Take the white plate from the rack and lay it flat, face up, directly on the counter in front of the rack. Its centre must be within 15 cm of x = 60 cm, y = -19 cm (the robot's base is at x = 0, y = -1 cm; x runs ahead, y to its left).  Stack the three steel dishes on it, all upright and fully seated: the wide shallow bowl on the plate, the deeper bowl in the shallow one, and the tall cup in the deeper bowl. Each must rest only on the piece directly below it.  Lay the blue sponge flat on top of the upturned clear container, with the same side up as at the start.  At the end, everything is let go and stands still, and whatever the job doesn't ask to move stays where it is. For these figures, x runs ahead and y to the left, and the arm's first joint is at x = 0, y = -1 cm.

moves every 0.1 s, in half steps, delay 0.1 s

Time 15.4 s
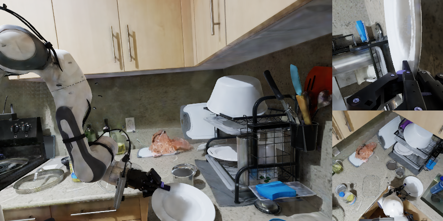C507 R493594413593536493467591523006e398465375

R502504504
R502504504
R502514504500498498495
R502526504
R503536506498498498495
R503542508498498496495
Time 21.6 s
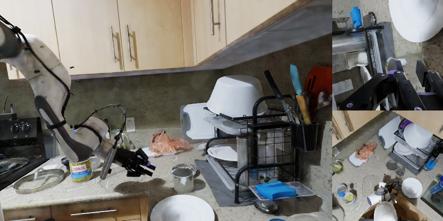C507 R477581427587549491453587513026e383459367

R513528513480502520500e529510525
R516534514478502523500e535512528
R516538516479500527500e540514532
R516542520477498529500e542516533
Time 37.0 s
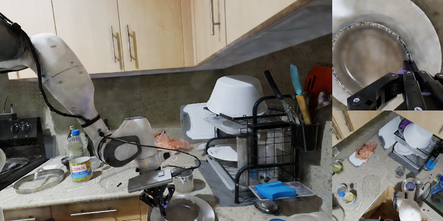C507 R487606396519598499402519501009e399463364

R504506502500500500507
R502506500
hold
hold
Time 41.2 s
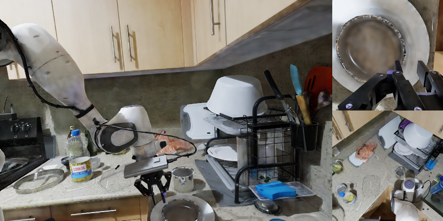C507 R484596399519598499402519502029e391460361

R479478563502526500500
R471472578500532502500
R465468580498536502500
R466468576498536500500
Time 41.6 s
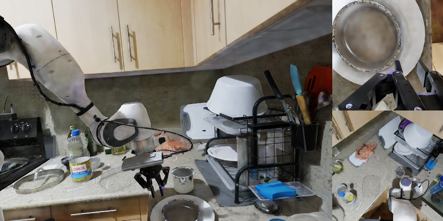C507 R482594408518598498403518514029e390460362

R465468578498538500500
R465470578496540500500
R468472570496538498500
R468474574496540498500
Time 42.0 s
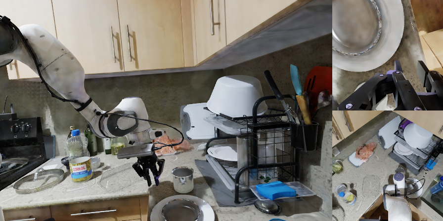C507 R477590420516599496406516531029e389460364

R469478578496540498500
R472484572496538498500
R471488578496538498500
R471492580494542499500
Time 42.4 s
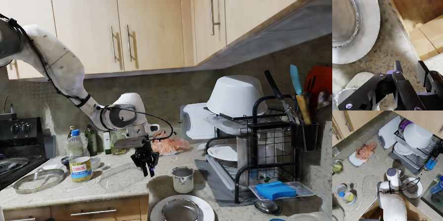C507 R471587432514599494413515547029e388460367

R472492576494538501500
R471494580494540499500
R471496582496542498500
R471496578496540498500
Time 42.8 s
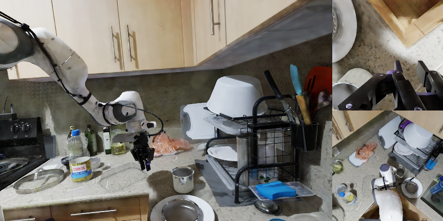C507 R467585444512599492423514562029e391462371

R469498582496540498500
R467498584496542498500
R469498580496540498500
R467500582496540500500
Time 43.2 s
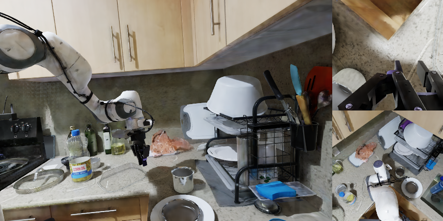C507 R462585456510599490436514575029e393464377

R465500584496542500500
R465500582496540500500
R461500585496540500500
R458500587496542500500
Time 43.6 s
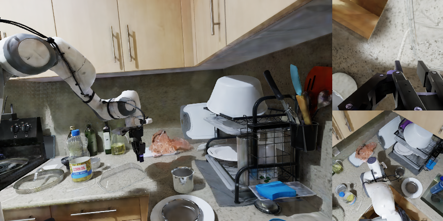C507 R457585468508599489450514585029e396467383

R456500588498542500500
R452500588498542500500
R450502588496540500500
R448502588496540500500
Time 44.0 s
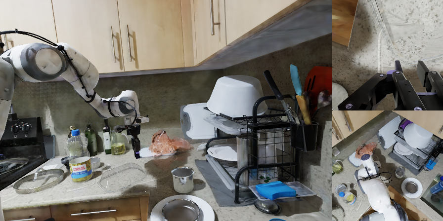C507 R450585480505599488466513593029e398471389

R461502565496532500500
R459502565496530500500
R455502565496532500500
R448502576496536500500
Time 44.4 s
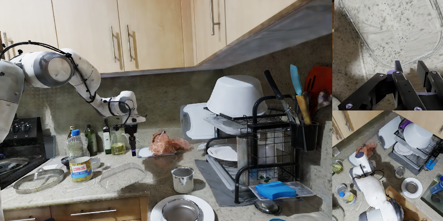C507 R444585491502599488479512597029e399475396

R457502561496528498500
R453504562496528498500
R449504564496530498500
R442504573496534498500
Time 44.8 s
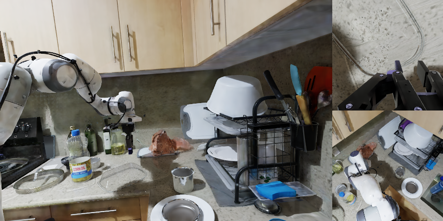C507 R437585500501599488491512599029e399479402

R454502558496528498500
R450504560496528498500
R448506560496528498500
R441506569496532498500
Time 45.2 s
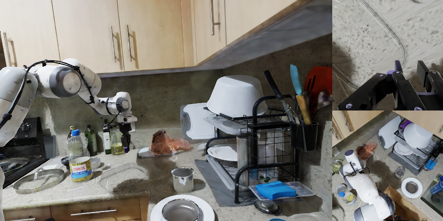C507 R430586509499599488503512599029e398483407

R454504554494526499500
R448506554494524499500
R442508555496524498500
R432508560496526496500
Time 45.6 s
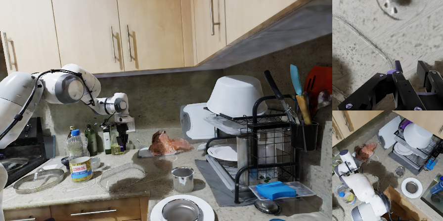C507 R422587518497599488513513598029e396489413

R447506546496522496500
R440508543496520496500
R434510542496520496500
R424510543496522496500
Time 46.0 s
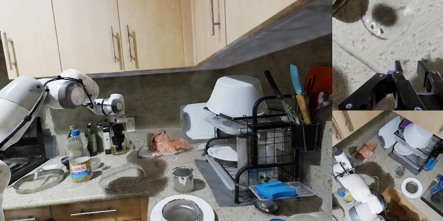C507 R413588525496599488520512597029e393494418

R439508533496518496500
R433510528496516496500
R428512524496516496500
R418512525496516496500
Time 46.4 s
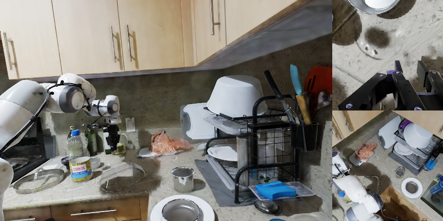C507 R402590530495599488525513596029e390497421

R436508519496514496500
R429510514496510496500
R429512510496510496500
R426512508496510496500
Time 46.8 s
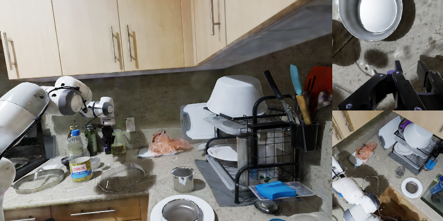C507 R392592533494599488528513595029e386500424

R430512508496508496500
R438510507496508496500
R450508506498508496500
R458506503498508496500
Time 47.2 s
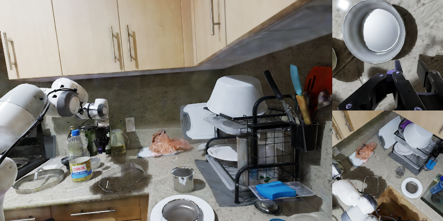C507 R382594534494599488528514595029e382501425

R466504502498508496500
R470502503498508496500
R472502503498508496500
R474504503498508496500
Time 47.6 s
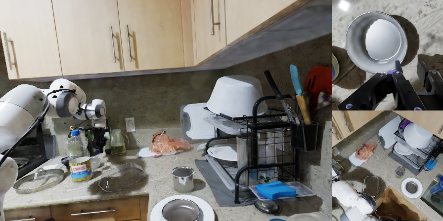C507 R377594535495599487528514595029e381502426

R474504503498508496500
R474504503498508496500
R480502502498508496500
R486500502498508496500
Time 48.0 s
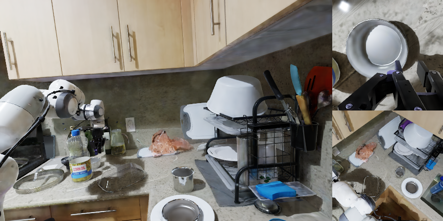C507 R375595535495599487529514595029e380502426

R490500499498508496500
R492500499498506496500
R492500499498506498500
R492500499498506498500
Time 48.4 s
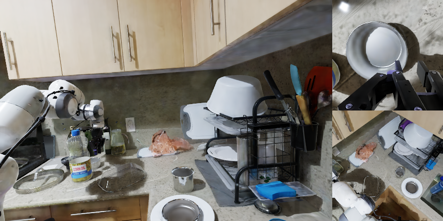C507 R374595535495599487529514595029e379503426

R494500499498506498500
R496500498
hold
hold
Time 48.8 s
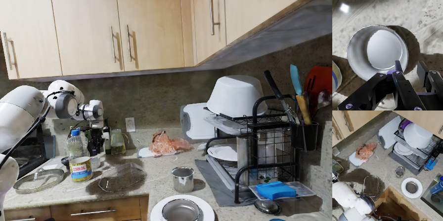C507 R373595535495599487531514594029e379503427

hold
hold
hold
hold
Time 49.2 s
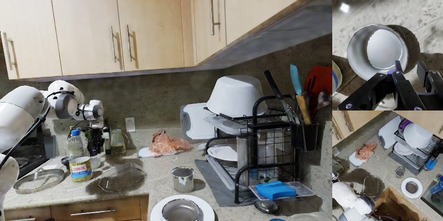C507 R373595535495599486532515594029e378503427

hold
R496518498
R492536499
R492546497
R494550499
R496546500
R498542498
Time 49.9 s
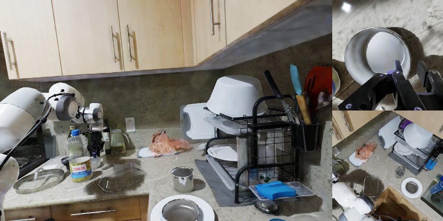C507 R372601534495599485532516594029e378506428

R498528498
R500516498
R500508498
hold
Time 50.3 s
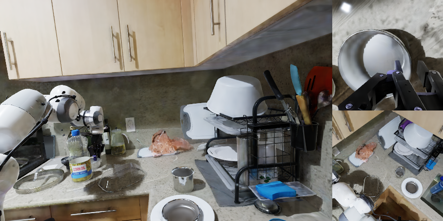C507 R372605534495599485532516593029e378507429

R500502498504500498472
R500502498504500498472
R500502496502500498474
R501498494502500498484
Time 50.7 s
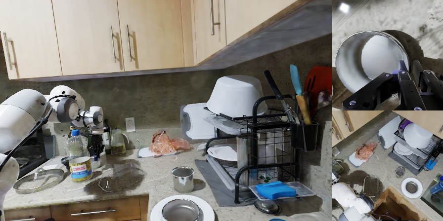C507 R372606535495599486532515594012e378507428

R501494494502500498494
R503492494
R503492494
R502494496
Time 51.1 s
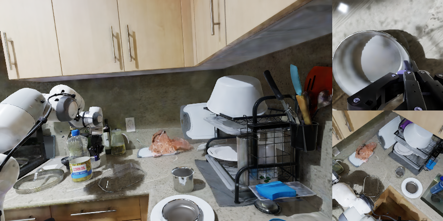C507 R372606535495599487532514594004e378506428

hold
hold
hold
R502502502
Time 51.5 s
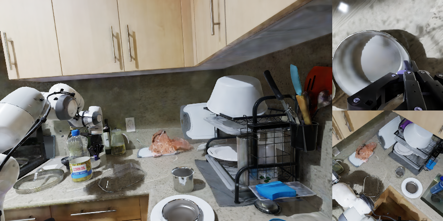C507 R372605534496599487532514594004e378504427

R504486504
R509470505
R523444511
R536422514
R548404519
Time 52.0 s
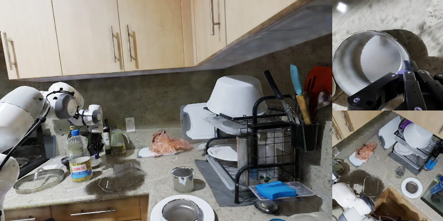C507 R373601535496599488533513594004e378503427

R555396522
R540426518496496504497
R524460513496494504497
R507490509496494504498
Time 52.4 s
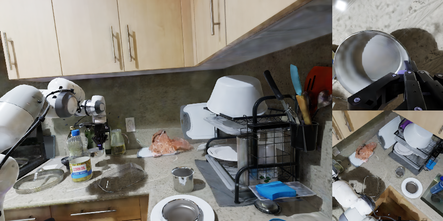C507 R380587537497599488534512593002e379502426

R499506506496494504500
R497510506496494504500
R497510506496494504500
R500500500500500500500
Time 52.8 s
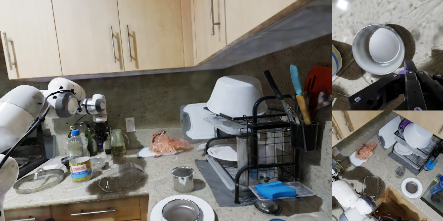C507 R381587536497599486533514593000e380503426

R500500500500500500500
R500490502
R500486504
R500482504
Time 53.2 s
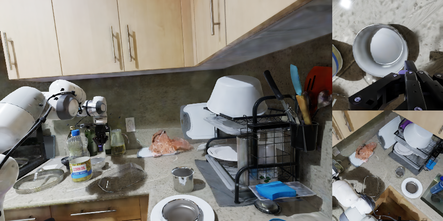C507 R381590535497599484532516593000e380504427

R502482504
R502482504
R500502504504500500528
R500522504506500501528
R498544504506500501526
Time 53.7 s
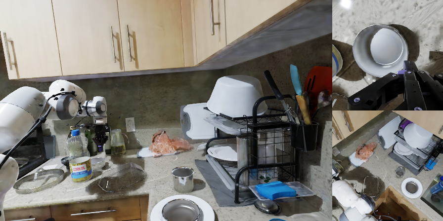C507 R381590535497599484532516593007e380504427

R498562502506500503516
R500562500506500501507
R502556500506502501500
R502544498
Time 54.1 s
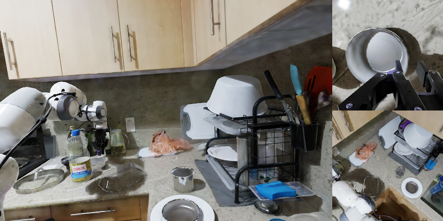C507 R380598535497599486532515594028e380505427

R502536498
R502522500
R502512502
R502504504
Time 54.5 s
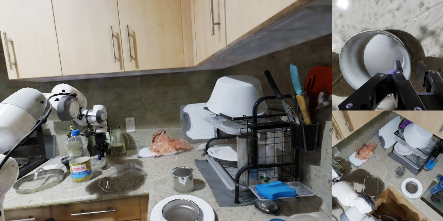C507 R380604534497599486532515594028e380506428

R502500504
R502498504504502502472
R502498502502502502472
R502496500502502502475
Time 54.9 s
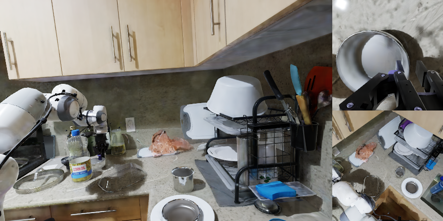C507 R380604535497599487532513594020e380506428

R500496498500500502485
R498494496500500502494
R496494496
R496494496
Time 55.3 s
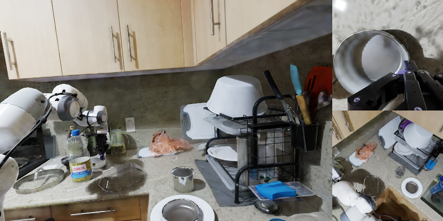C507 R380605535496599488533513594003e381506428

R498494498
R498496498
hold
hold
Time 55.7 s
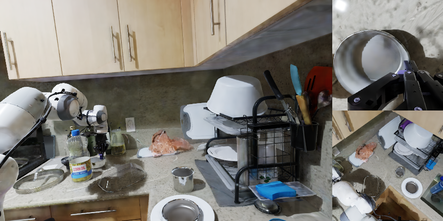C507 R380604535496599488533513594003e380505427

hold
R502486502
R504468504
R511444507
R519422510
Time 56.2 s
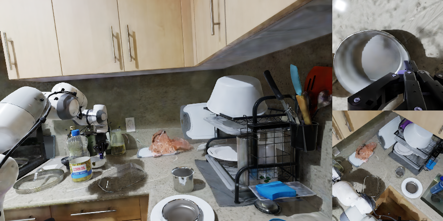C507 R380602535496599488532512594003e381504427

R527404511
R532396517
R524426513
R515460512
